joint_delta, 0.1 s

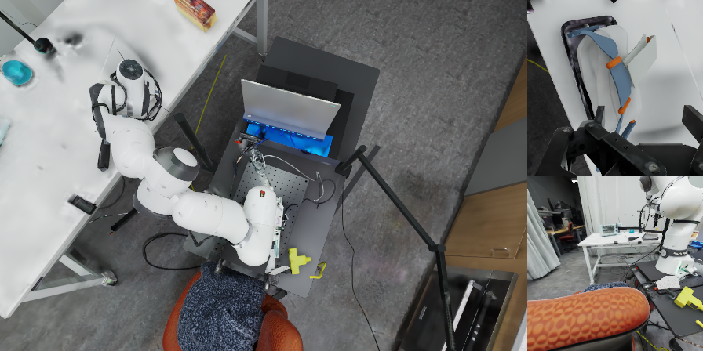R joints -78 43 -48 -93 64 141 51, 713 -343 189, 49 -9 -87, 77 -42 48, 88. Camera -43 61 1273, 9 -23 -97, -94 -34 0

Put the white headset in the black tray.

R504487496488490486501501
